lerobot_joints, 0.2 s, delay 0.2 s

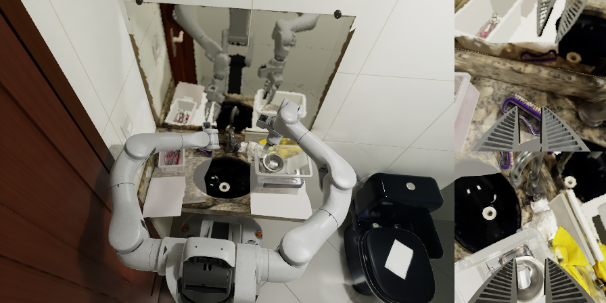R joints 3 -45 -80 -93 7 -70 77, 613 -197 221, 19 11 -98, 91 -40 13, 41. L joints -12 23 121 -85 -153 0 59, 682 112 93, 51 15 -85, 25 -97 -3, 32. Camera -169 -42 1303, 56 3 -83, 8 -100 2
{"right_j1.pos": 2.7, "right_j2.pos": -45.0, "right_j3.pos": -80.0, "right_j4.pos": -92.8, "right_j5.pos": 7.1, "right_j6.pos": -70.1, "right_j7.pos": 76.8, "right_grip.pos": 34, "left_j1.pos": -12.4, "left_j2.pos": 23.3, "left_j3.pos": 121.5, "left_j4.pos": -85.0, "left_j5.pos": -152.9, "left_j6.pos": -0.2, "left_j7.pos": 58.6, "left_grip.pos": 27}

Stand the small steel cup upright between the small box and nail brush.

{"right_j1.pos": 17.4, "right_j2.pos": -31.8, "right_j3.pos": -102.0, "right_j4.pos": -84.1, "right_j5.pos": 12.1, "right_j6.pos": -71.8, "right_j7.pos": 78.4, "right_grip.pos": 35, "left_j1.pos": -24.1, "left_j2.pos": 24.1, "left_j3.pos": 129.0, "left_j4.pos": -73.4, "left_j5.pos": -155.8, "left_j6.pos": 38.2, "left_j7.pos": 51.3, "left_grip.pos": 27}
